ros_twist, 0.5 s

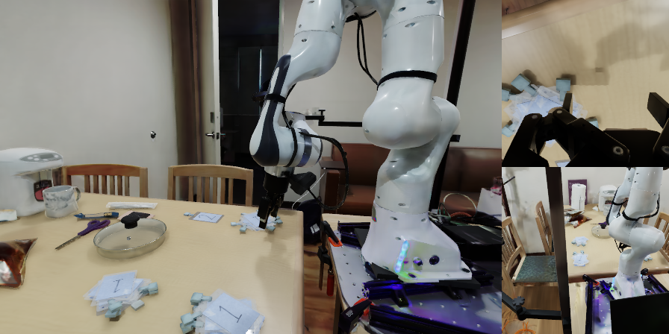R 319 -131 64, 17 -6 -98, 30 95 0, 88. Camera 257 609 417, 16 -96 -23, -99 -16 1

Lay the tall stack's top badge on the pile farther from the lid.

twist: {linear: {x: 0.051, y: 0.163, z: 0.019}, angular: {x: 0.00, y: 0.11, z: 0.15}}
gripper: {position: 0.088}
